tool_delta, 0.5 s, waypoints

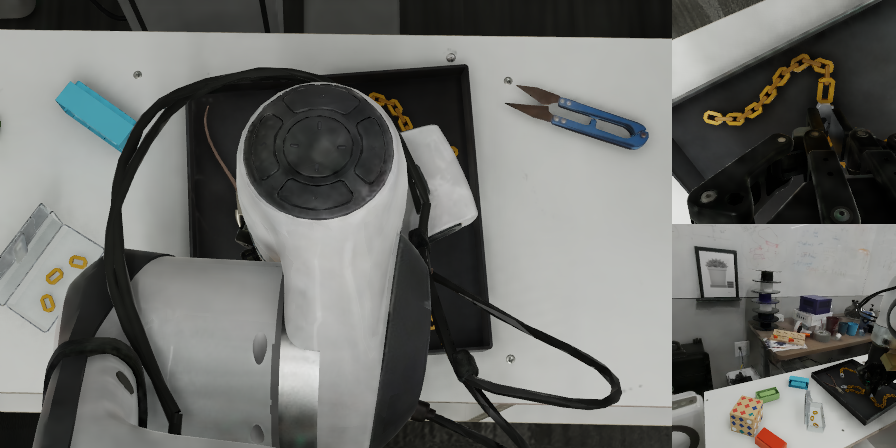R -20 834 146, -1 100 0, -92 -1 39, 13. Camera 858, -2 98 22, 100 2 0

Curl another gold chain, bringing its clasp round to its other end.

R484488501500499555487
